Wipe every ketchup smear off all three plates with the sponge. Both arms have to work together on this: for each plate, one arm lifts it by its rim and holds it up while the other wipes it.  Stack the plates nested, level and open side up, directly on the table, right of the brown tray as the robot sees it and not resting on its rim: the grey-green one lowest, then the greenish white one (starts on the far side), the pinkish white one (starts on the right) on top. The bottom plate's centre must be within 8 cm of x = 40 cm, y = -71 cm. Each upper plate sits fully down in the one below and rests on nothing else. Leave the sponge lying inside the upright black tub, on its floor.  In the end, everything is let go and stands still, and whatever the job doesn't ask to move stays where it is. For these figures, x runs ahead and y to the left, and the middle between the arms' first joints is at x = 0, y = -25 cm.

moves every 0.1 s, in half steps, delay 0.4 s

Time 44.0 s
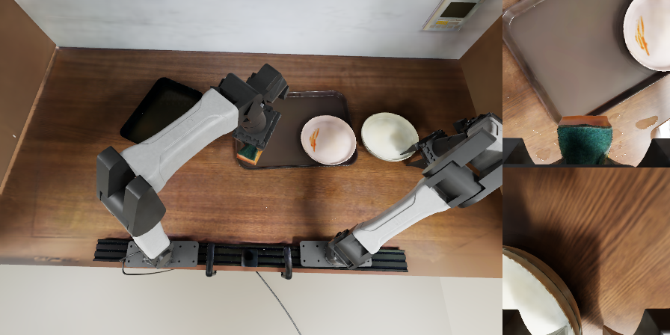C569 R627701334485596525547529417038 L502662328520595525588494452039

hold
hold
hold
R505498502
R506480499
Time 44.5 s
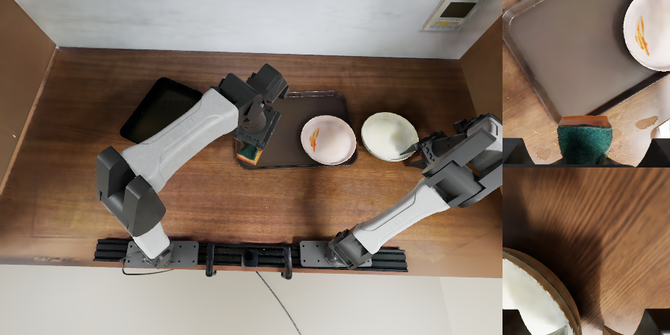C569 R627701334485596525546529416038 L502662328520595525588494452039

R508460498
R505428497
R506402499507498496500
R473402501512490496500
R440406503517482493500
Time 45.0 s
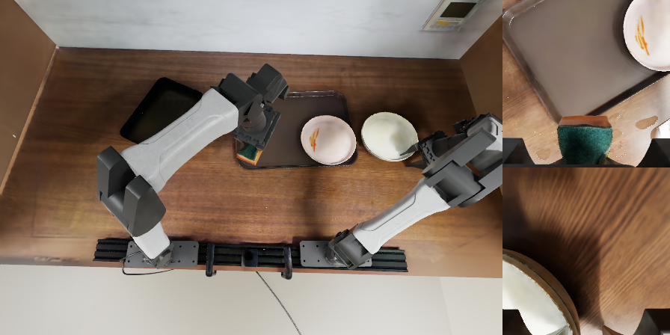C569 R627700332485596522545527415038 L502662328520595525588494452039

R401424501519474497493
R367446501517466502493
R354466503515464508500
R357472504517464507500
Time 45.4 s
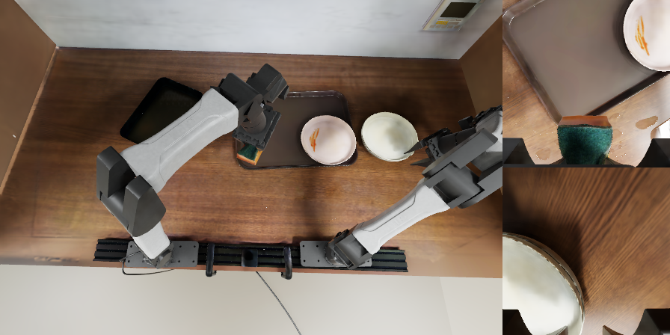C569 R625690331484596521546526415038 L502662328520595525588494452039

R366478504517468507493
R370480504519470506493
R391502509517476507500
R408520511514482509500
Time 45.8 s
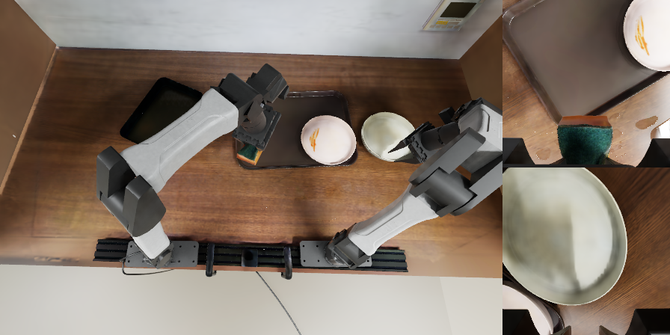C569 R604686330478596519559529425030 L502662328520595525588494452039

R438528511509492509500
R454524507506498508500
R471510504506500506500
R477502499504500507500
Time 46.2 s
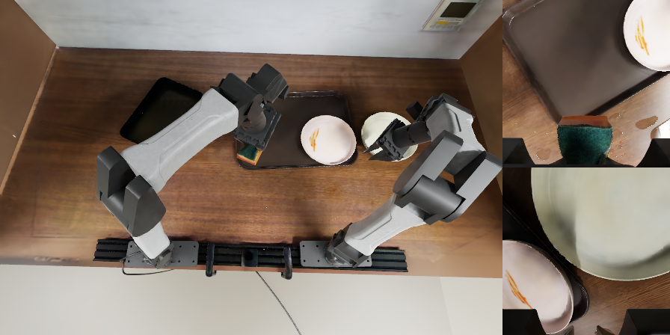C569 R587688332475594521570533437024 L502662328520595525588494452039

R480498497504500507500
R480498497504500507500
R480498497504500507500
R480498497504500507500
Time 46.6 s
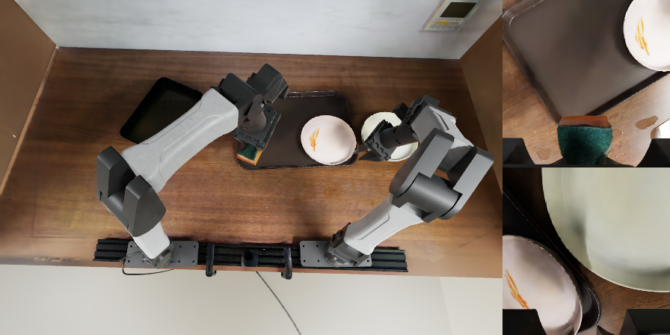C569 R584691333474594522571534438024 L502662328520595525588494452039

R484494500505498504500
R490490503
R496490505
R499490503
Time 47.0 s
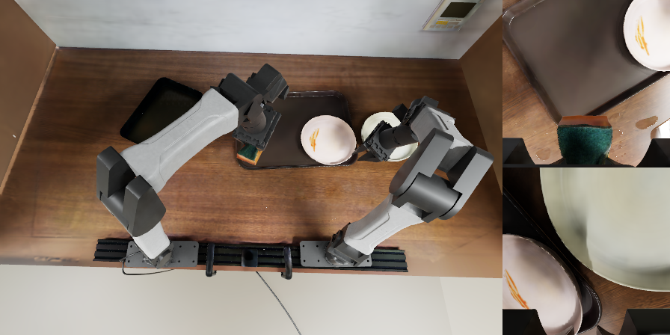C569 R583692332473594522570535437024 L502662328520595525588494452039

R501492502
hold
hold
hold
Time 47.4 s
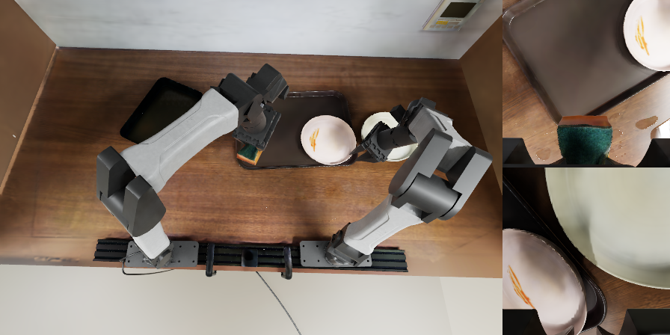C569 R581692333472593523570537438024 L502662328520595525588494452039

hold
R502516504500500500500
R502530508503500501500
R498536508
R490540503
R490538499494500506500
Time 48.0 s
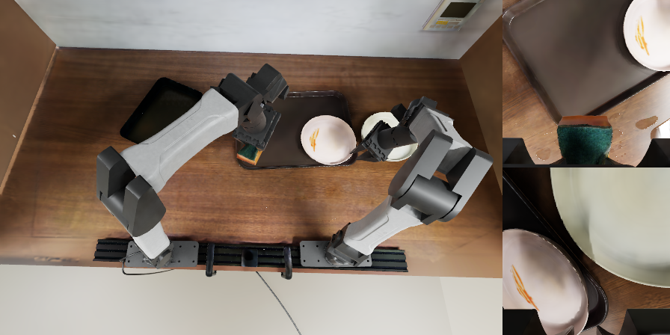C569 R582691333472593524570537439024 L502662328520595525588494452039

R490534494492502506500
R492526493493502504500
R494522497493502504500
R494518497493502504500
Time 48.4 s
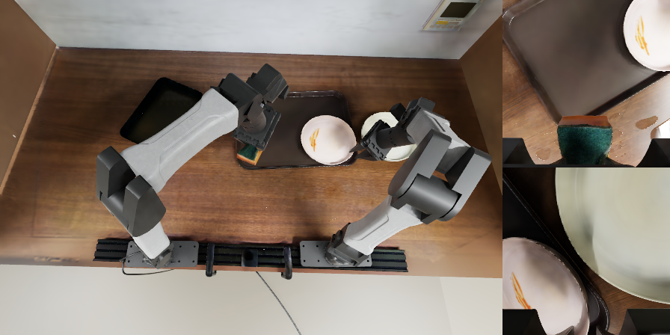C569 R582694335474592528571538441024 L502662328520595525588494452039

R496518497493502504500
R493518499493502504500
R488516504493502504500
R484518509493502504500
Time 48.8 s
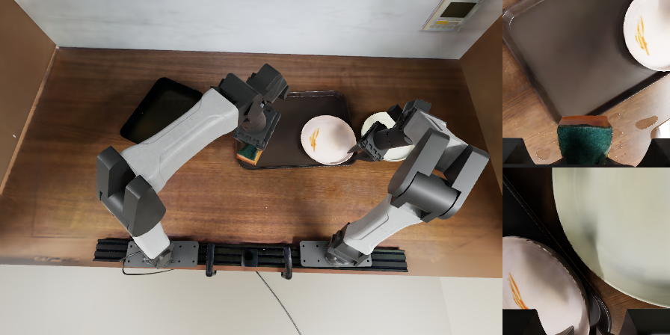C569 R581695335473592528571538441024 L502662328520595525588494452039

R484518513495502503500
R492518511495502503500
R497522506495502503500
R498524505495502503500
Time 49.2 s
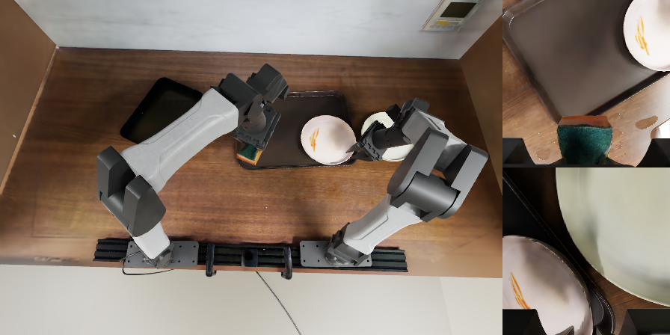C569 R579695336473592527571538440024 L502662328520595525588494452039

R498528505495502503500
R497532504495502503500
R496532500492502502500
R494528497492502502500
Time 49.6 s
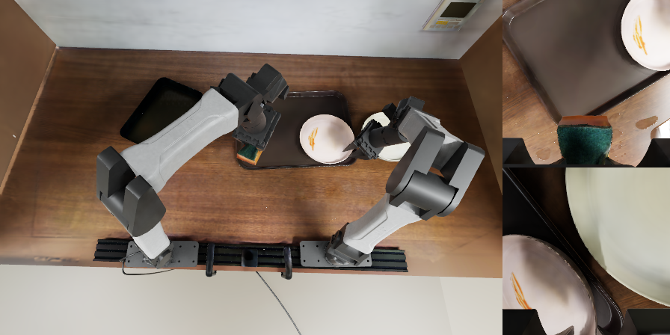C569 R578696337473592528571539441024 L502662328520595525588494452039

R494528494492502502500
R496528493492502502490
R498526492490502503490
R498526492490502503500
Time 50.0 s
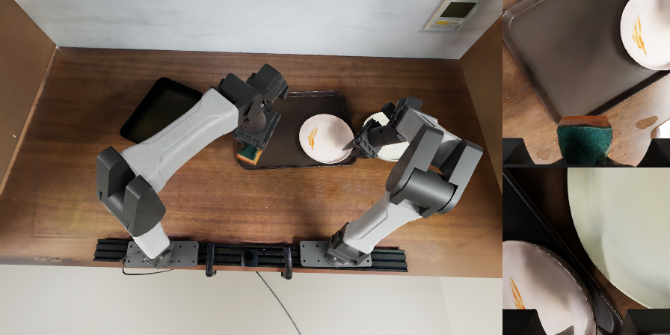C569 R578697339473592528571539441024 L502662328520595525588494452039

R499524494492502502500
R499522494492502502500
R499522494492502502500
R502518495494500501500
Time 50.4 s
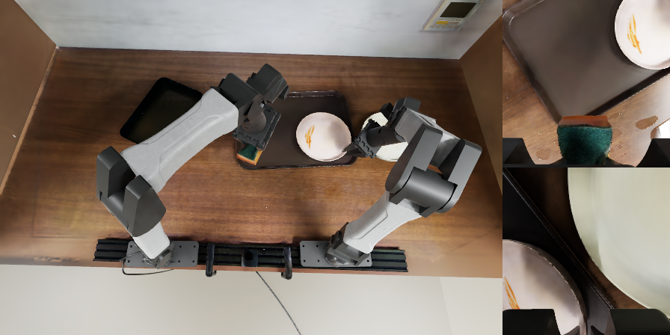C569 R577698339473592528570539441016 L502662328520595525588494452039

R503510496
R504504498
hold
hold
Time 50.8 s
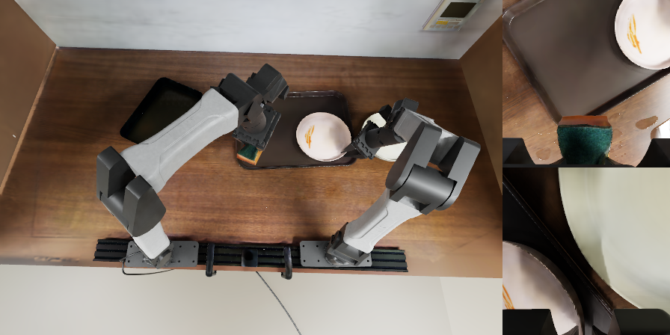C569 R577700338472592526570538439014 L502662328520595525588494452039

R503500501500500500486 L508500494501488502500
R501500502500500500486 L514500488501478502500
L522500481502464504500
R503500501 L528498480503454505500
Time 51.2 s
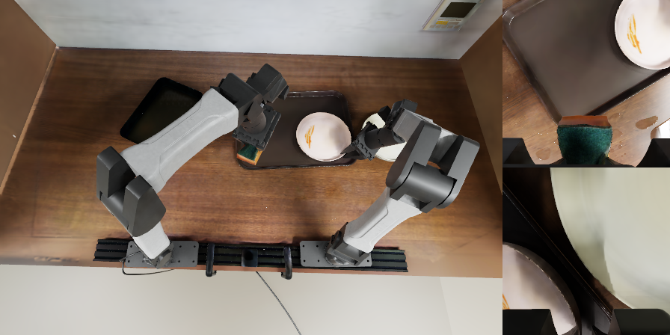C569 R577701338472593525570538439014 L502662328520595525588494452039

R503482501 L526496486505454504500
R502464499 L529494498507456501500
R498432501 L524498510506468499500
R496404505 L518502513504480500500
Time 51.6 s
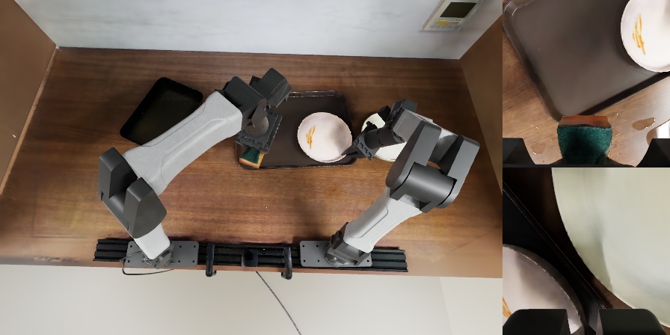C569 R577701338471592526569538439002 L503663324514596525593496463039

R465400512513494495498 L514504513503488501500
R435408514519490497498 L513504511503494501500
R401430501517488502498 L513506511
R382450484511488508498 L515506510
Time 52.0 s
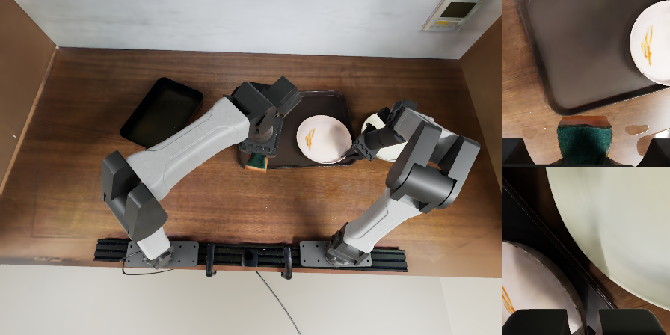C569 R575697334469593519569535437002 L505661322510595529598496478039

R375466470504490512498 L511506508
R376468476506492511498 L507504505
R390468482508494511498 L504502503
R403468484508496511498 L504498503
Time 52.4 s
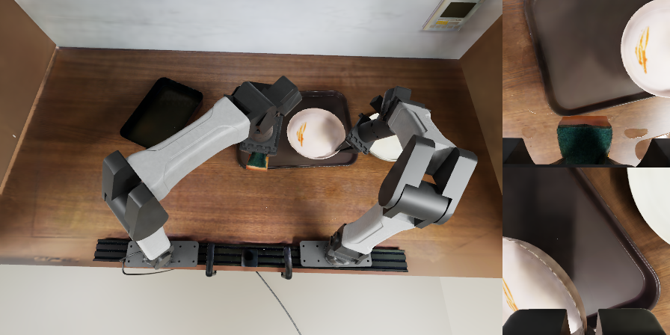C569 R562687334470593522575537446002 L506661323509595530598497480039

R427470487506500511498
R442474490505500509498
R464476497505502509498
R479478500506504508498
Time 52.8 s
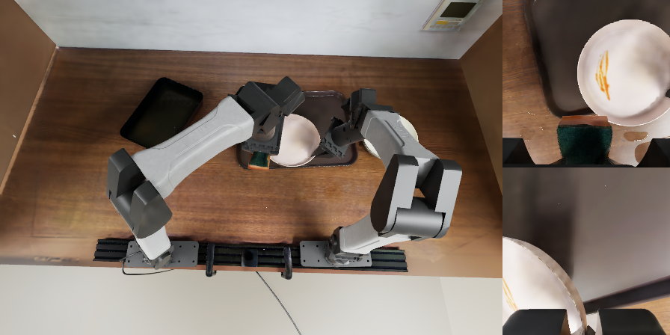C569 R544685330466592520579539453002 L507662323508595530598497481039

R489478501506504506498
R491478500506502506498
R492478502506500506498
R492478502506500506498
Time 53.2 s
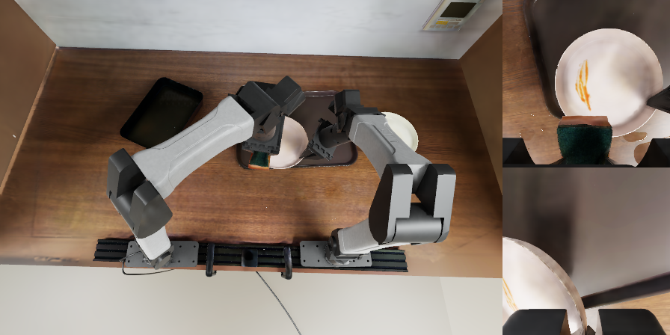C569 R538685329465592520578540453002 L507662324509595531598497481039

R491480500506500506498
R493486499
R496494500
hold
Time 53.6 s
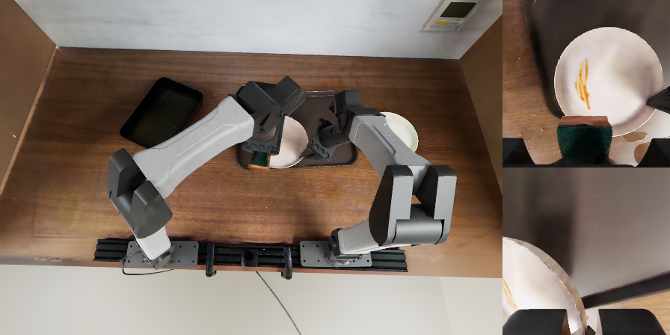C569 R537684329464591521578541453002 L507662324509595531598497481039

hold
hold
hold
hold
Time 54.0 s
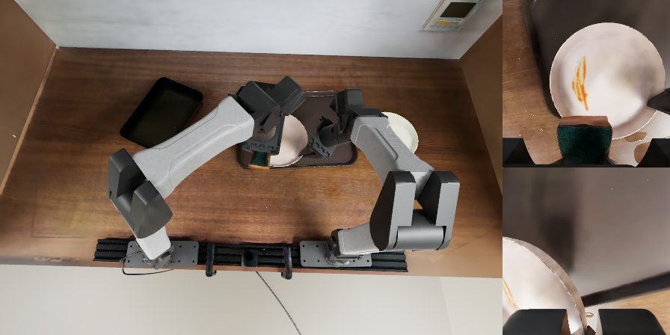C569 R536682329462590523577544453002 L507662324509595531598497481039

L508506514498488501500
L516510530496476502500
L521518543495462503500
L521522552493452504500
L522520558495446503500
L521520564496442502500
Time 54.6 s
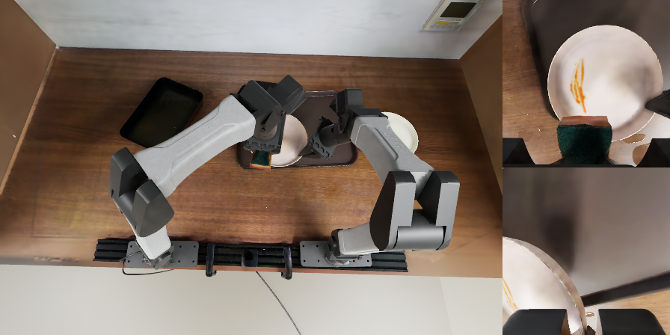C569 R536682329462590523577544453002 L509662325508595530599497484039

L515528558496442500500
L514538551495442498500
L505548531494448497500
L499552519494454494500
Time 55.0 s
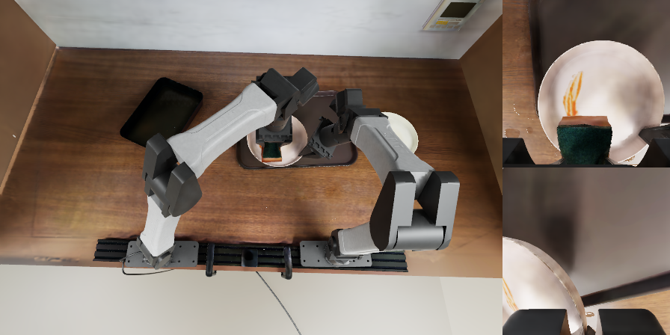C569 R536682329462590523577544453002 L515666333499596527600500506039

L494550506494462494500
L486554494491466496500
L480536493493490499500
L479516495497510499500
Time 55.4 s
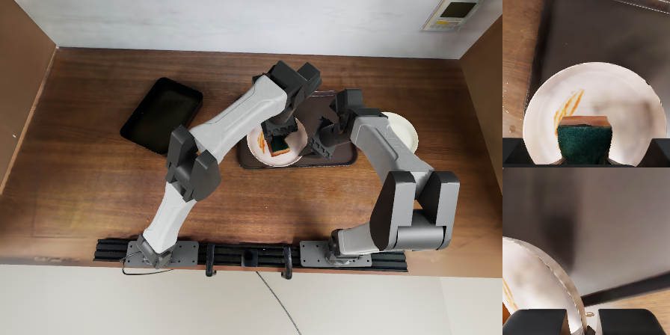C569 R536682329462590523577544453002 L519673339495597525595497530039

L473502505504546500500
L467496511510576501500
L465486514514604501500
R497496499 L466482516519622501500
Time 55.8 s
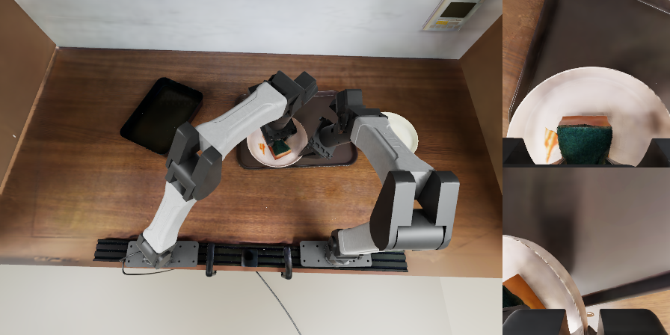C569 R537682329463590522577544453003 L519681340494597523593497537039

R497496499 L469482514520626503500
R497498499 L474484507517626502500
L478486501513604502500
L482486496509582500500
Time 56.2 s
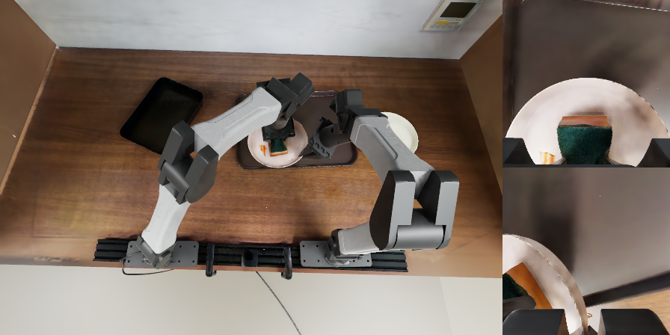C569 R537682329463590522577543453004 L520682345510594533600491496039

L479488491502540499500
L475488488496506500500
L470488482488460504500
L465490478482428505500
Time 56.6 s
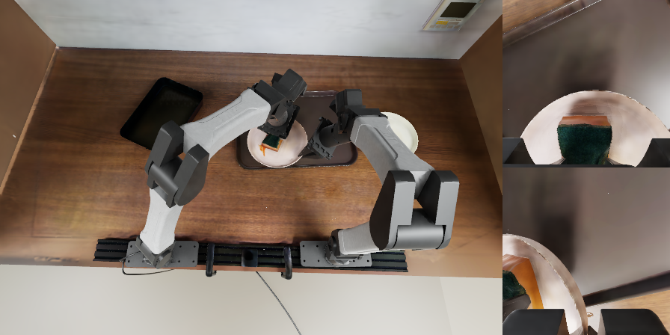C569 R536682329462590522577544453004 L519682347527591532584494446039

L474484478480394504500
R502496504 L489482479480374501500
R502498504 L504490486482370501500
R502498504 L515500485481374499500
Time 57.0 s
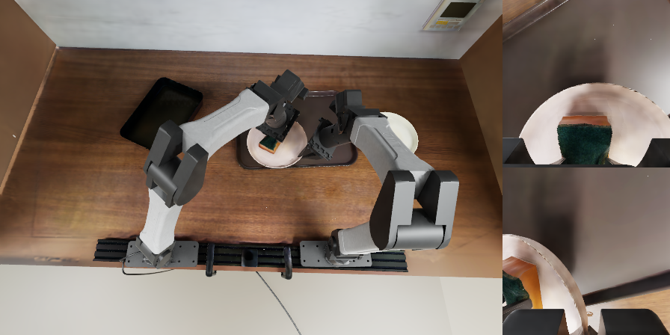C569 R536682328462590522577544453004 L516683344521594527587494452039

L520504491485398497500
R502498504 L520504496490418494500
R502498504 L511504503497460495500
R502498504 L502506504502494499500
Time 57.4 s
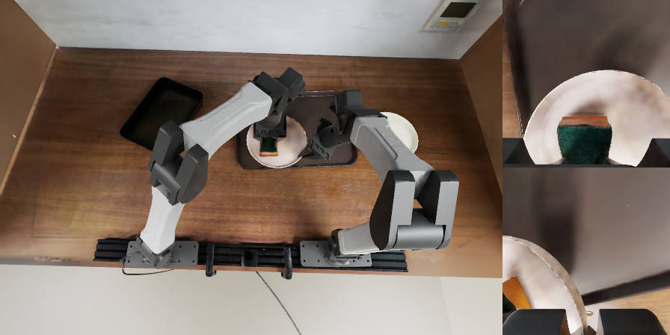C569 R536682328462590522577544453003 L514680340502598522599496510039

R502498504 L491510509509540500500
L484512513514572501500
R499496503 L472512508519604506500
R498496501 L468496508522622504500
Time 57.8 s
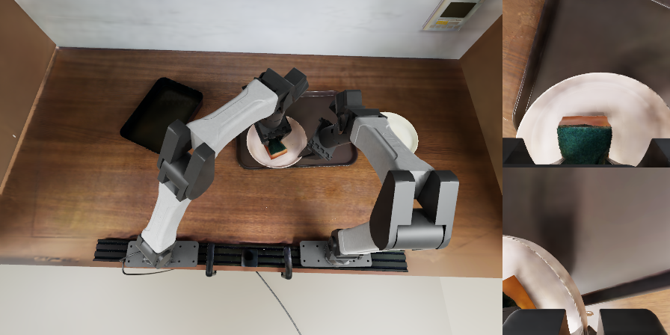C569 R536682328462590522577544453003 L516680340498598520593494537039

R496494502 L478482510524628498500
R496494502 L480478506523626497500
R496494502 L479484502517600498500
R499496503 L480486497512580498500
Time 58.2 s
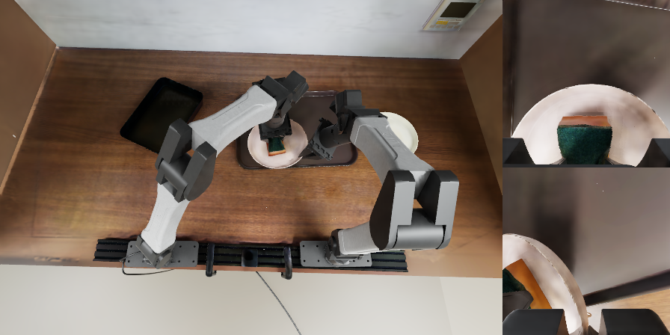C569 R537683328463590522577543453004 L519684345512595530599489496039

R499496503 L480468493503542501500
R499496503 L480450488498510505500
L482424492495484507500
L493404504499470507500
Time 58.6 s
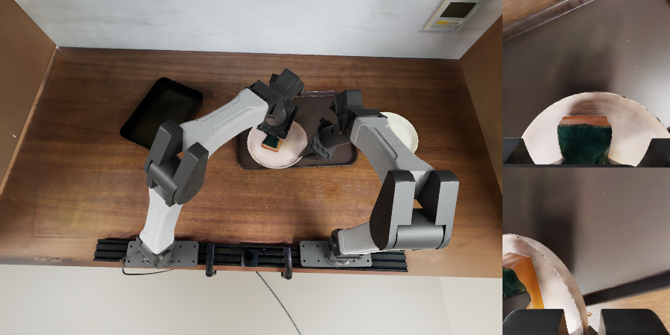C569 R537683328463590522577543453004 L519683347530591529584490446039

L491412496501458506500
L487438480500452509500
L475468441496452509500
L470472419499450507500
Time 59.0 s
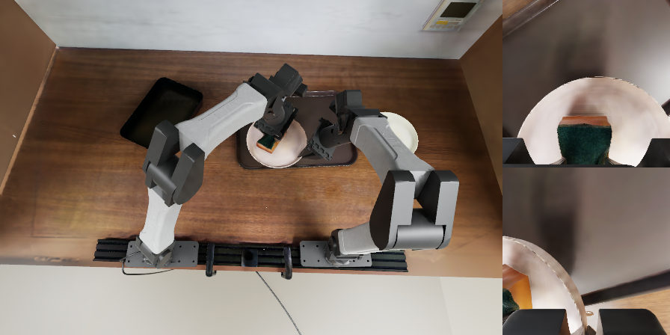C569 R536682328462590522577544453002 L516674344525594524584492446039

L461468407502452504500
L458458409504454500500
L462462430504462500500
L466474446503468501500
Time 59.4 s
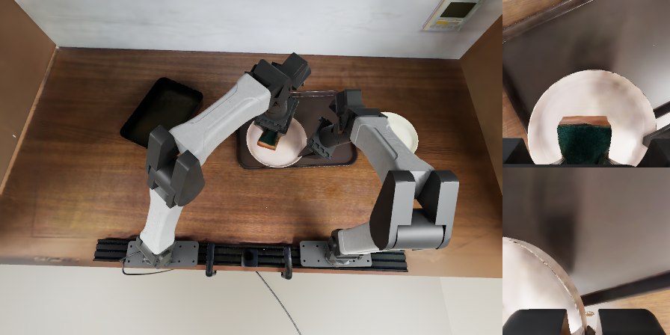C569 R536682329462590522577544453002 L515668338513595526593497464039

L473488467503478501500
L475494479501484502500
L477492487501490502500
L480490488501494502500
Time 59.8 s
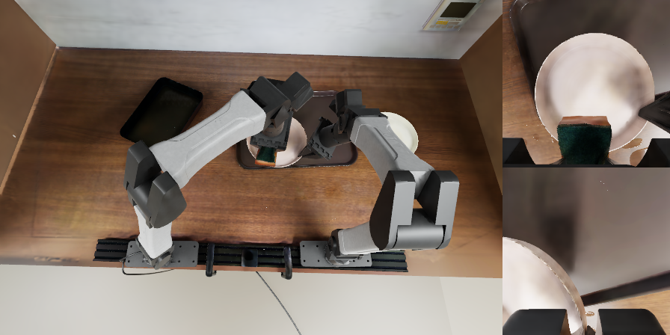C569 R536682329462590522577544453002 L511663326509595530598497481039

L480490488
L480490488
L486490491
L491494496
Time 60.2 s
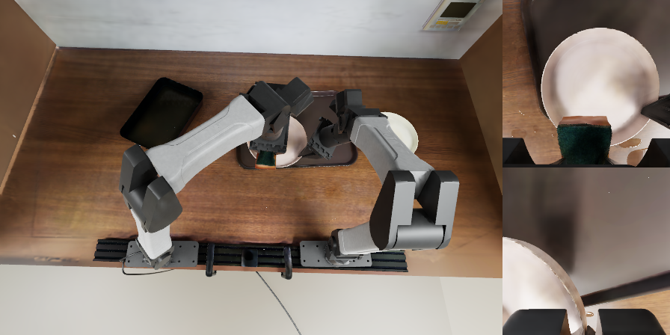C569 R536682329462590522577544453002 L511663325506595531599498486039

L495500498
L496504497
hold
hold
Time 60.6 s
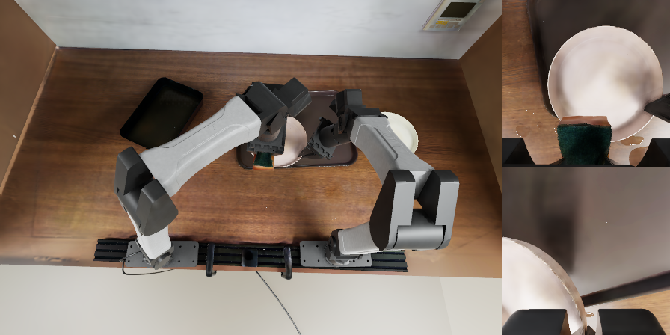C569 R536682329462590522577544453002 L509662323506595531599498487039

hold
R521500500499504498498 L481502510500502500500
R540500503499508498498 L459504522500506500500
R575500505498512496498 L431504537501512502500
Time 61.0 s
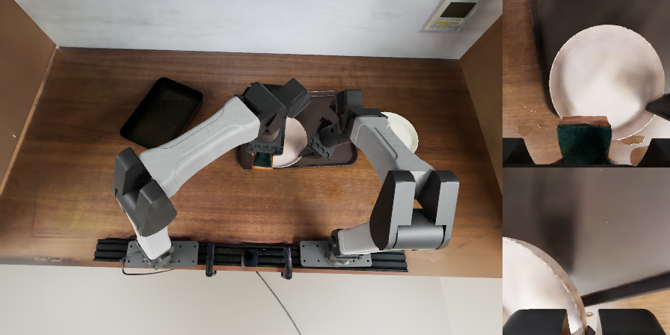C569 R536682329462590522577544453002 L508662323505595531599498487039

R600500508498516496498 L409504554501516502500
R618502509497516495498 L392506561501522502500
R626506507495516496498 L386510562499528503500
R631514507493516495498 L382512559499534503500
R632518504491516496498 L385512560499536503500
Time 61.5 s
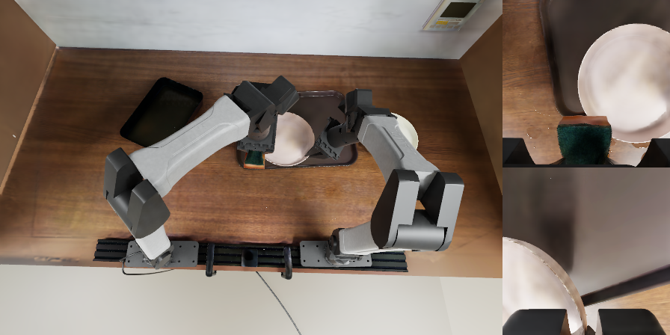C569 R546681329465591524573542447002 L499663328504595532599500487039

R632518504491516496498 L385512560498538501500
R633518503491516496498 L386512562498538501500
R632518501491516496498 L386512562498538501500
R632518501489516497498 L387516565499540503500
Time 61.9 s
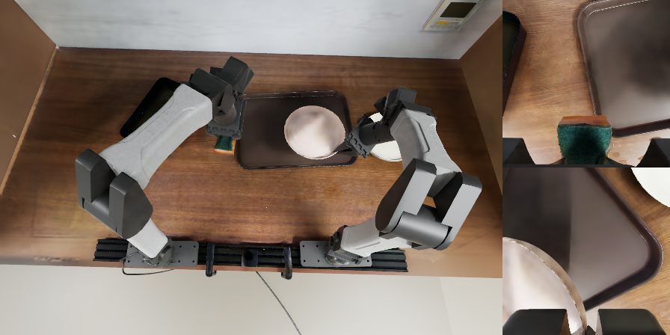C569 R568679332471592528566540437002 L477665339503595532598503481039

R632522501489516497498 L388520571501540502500
R632524501489516497498 L389522580501538502500
R632530500490514499498 L390520587503538501500
R629536499491512500498 L389520589504538500500
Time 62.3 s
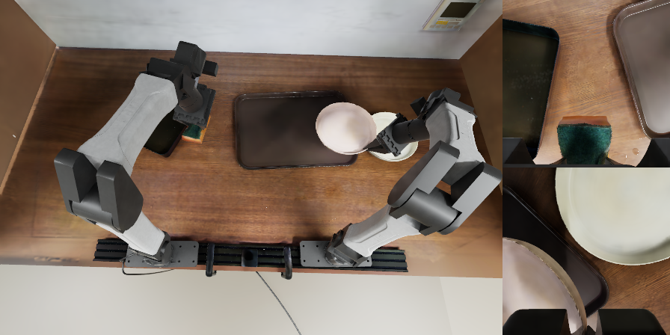C569 R591679334477593528559536428002 L456666347505595531596505471039

R614548497494506501498 L400546584504536498500
R598558497495500503498 L410572578502534499500
R560566493493496504498 L446606565502528499500
R532570492494496506498 L477624553501522497500
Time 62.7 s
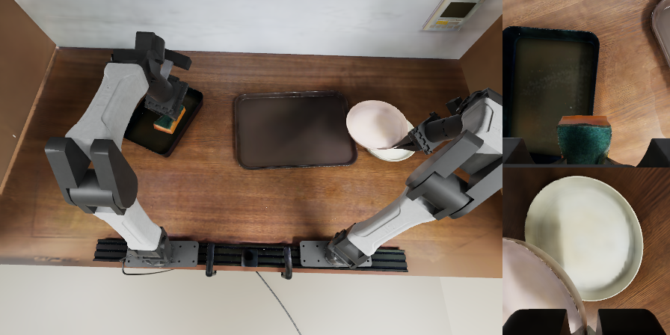C569 R614679336483595528552532421002 L435669358506595531592507461039

R510566493494496506498 L497618529498516496500
R506562494496498505498 L506616506490510494500
R502552492496500505498 L506596499490508494500
R494548485493500508498 L505578502493506495500
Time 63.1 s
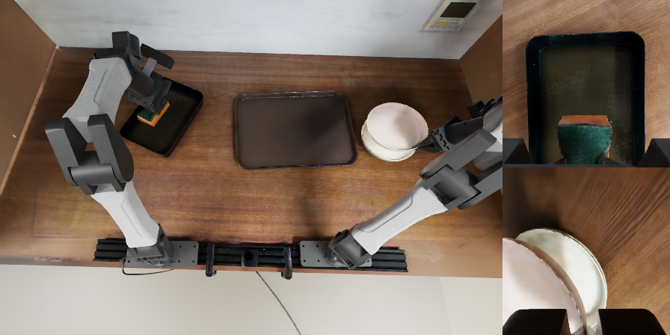C569 R626685335484595526551531420002 L423680369507594534587511452039

R490546481492500511498 L504554500495506496500
R490546481492500511498 L504542500495506496500
R488546482492502511498 L504534498495506496500
R490546481492502511498 L504532500495506496500
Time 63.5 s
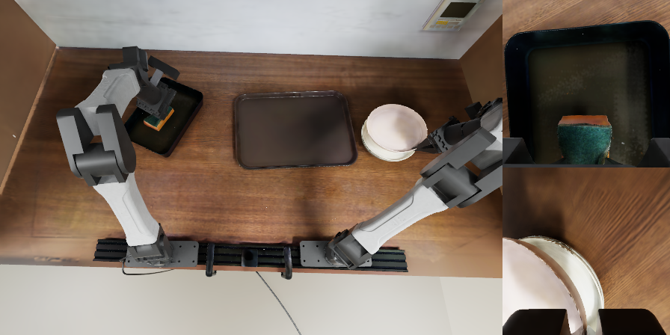C569 R628687337486595528553531421002 L423693370509594532586509450039

R491538482492502511540 L504532500495506496500
R496522488497500506540 L504530500495506496500
R501508493501504502536 L504528498495504496535
R503500494505508502514 L504518498496504497535
